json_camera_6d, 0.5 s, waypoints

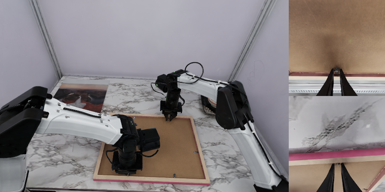R 123 115 816, -4 78 62, 99 9 -5, 16. L -61 285 604, -5 76 64, 100 3 5, 16. Camera 640, 4 -76 -65
{"right": {"position": [0.123, 0.115, 0.816], "rotation": [0.094, -0.615, 0.783, 0.995, 0.093, -0.047], "gripper": 0.016}, "left": {"position": [-0.061, 0.285, 0.604], "rotation": [-0.018, -0.645, 0.764, 0.999, 0.026, 0.045], "gripper": 0.016}}

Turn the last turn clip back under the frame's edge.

{"right": {"position": [0.140, 0.067, 0.739], "rotation": [0.099, -0.690, 0.717, 0.990, 0.141, -0.001], "gripper": 0.032}, "left": {"position": [-0.077, 0.199, 0.566], "rotation": [-0.046, -0.676, 0.736, 0.997, -0.075, -0.006], "gripper": 0.032}}
